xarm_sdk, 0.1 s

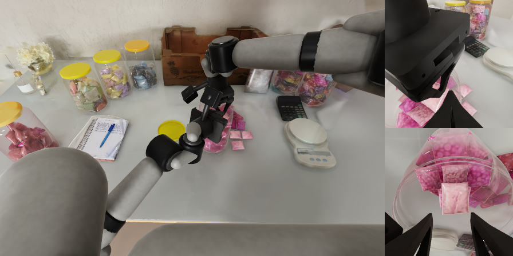R 546 -28 181, 3 -18 -98, 97 24 -2, 42. L 492 -26 200, 76 -61 -23, -63 -78 -1, 0. Base. Camera 65 60 586, 69 0 -72, 1 -100 0
right.set_servo_cartesian([546.1, -28.0, 181.3, -179.1, 10.6, 104.2])
right.set_gripper_position(401)
left.set_servo_cartesian([492.3, -25.8, 199.9, -178.7, -76.8, -40.1])
left.set_gripper_position(0)
base.move(0.0, 0.0, 0.0)

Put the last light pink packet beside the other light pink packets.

right.set_servo_cartesian([546.6, -25.8, 178.2, -179.3, 10.4, 104.2])
right.set_gripper_position(396)
left.set_servo_cartesian([489.3, -25.0, 189.0, -180.9, -75.4, -38.0])
